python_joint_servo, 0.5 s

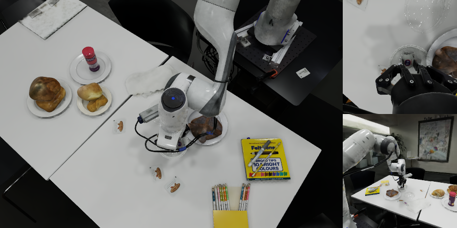R joints -12 52 20 -89 -23 138 -58, 689 63 38, 0 0 -100, -97 25 0, 36. Camera 960 333 1037, -32 -33 -89, -72 70 0
arm.servo_j([-0.203, 0.911, 0.345, -1.560, -0.406, 2.410, -1.018])
arm.gripper.move(0.036)

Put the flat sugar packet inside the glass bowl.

arm.servo_j([-0.209, 0.889, 0.351, -1.582, -0.398, 2.405, -1.020])
arm.gripper.move(0.000)
